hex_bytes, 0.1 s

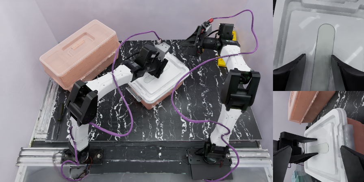R 220 701 660, -87 25 42, 38 89 25, 91. L 89 765 580, 57 57 59, 72 0 -69, 49. Camera 941, -3 86 50, 100 3 0

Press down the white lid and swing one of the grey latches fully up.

7EF7F08137DE7FC7E204883F8027C17F97A77DD769
